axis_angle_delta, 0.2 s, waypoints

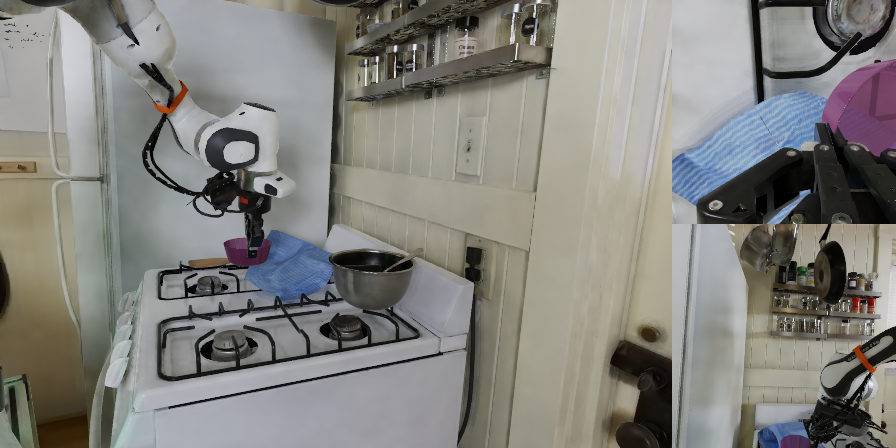R 536 203 110, 8 25 -96, 31 91 27, 3. Camera 74 -656 361, 63 75 -18, 77 -64 4

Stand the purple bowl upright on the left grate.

position: 0.3 0.3 0.0; rotation: 0.29 -0.02 -0.96 1.0; gripper: 0.0
